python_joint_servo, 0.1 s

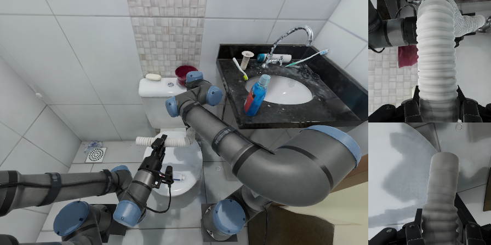R joints -59 -91 -103 -91 95 45, 412 -191 614, -26 -6 -96, -26 -96 13, 41. L joints -147 -88 -145 43 129 80, 271 -43 735, 94 -29 -14, -15 0 -99, 41. Camera -76 -115 1300, 62 -2 -78, -1 -100 2
right.servo_j([-1.035, -1.580, -1.805, -1.582, 1.651, 0.787])
right.gripper.move(0.041)
left.servo_j([-2.559, -1.539, -2.535, 0.749, 2.252, 1.393])
left.gripper.move(0.041)

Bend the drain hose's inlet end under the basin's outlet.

right.servo_j([-1.023, -1.602, -1.808, -1.521, 1.728, 0.596])
right.gripper.move(0.002)
left.servo_j([-2.559, -1.539, -2.535, 0.748, 2.252, 1.393])
left.gripper.move(0.000)
